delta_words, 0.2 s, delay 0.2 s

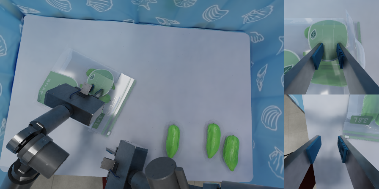R -95 534 -150, -55 84 7, 30 12 95, 35. L -154 567 83, 22 86 45, 90 0 -44, 29. Camera 637, 4 99 12, 100 -4 0

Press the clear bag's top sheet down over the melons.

R left 8 down 44 away 40 tipaway 4 cw 5 tipright 1 open 1 L right 0 open 1
